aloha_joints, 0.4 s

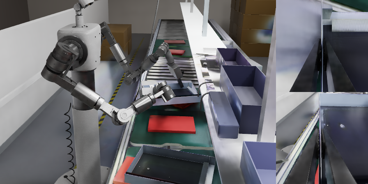R joints 146 -91 -129 -63 86 86 -64, 398 92 158, -26 80 -54, 95 31 0, 3. L joints -121 -97 113 -104 11 116 -36, 606 367 148, 40 13 -91, 31 -95 0, 3. Camera 518 -1776 872, -10 93 -34, 99 10 0
[-2.107, -1.692, 1.979, -1.821, 0.198, 2.022, -0.629, 0.03, 2.555, -1.584, -2.245, -1.096, 1.509, 1.497, -1.112, 0.03]

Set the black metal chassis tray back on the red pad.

[-2.109, -1.731, 2.019, -1.799, 0.224, 2.026, -0.659, 0.00, 2.541, -1.533, -2.229, -1.136, 1.532, 1.525, -1.126, 0.00]
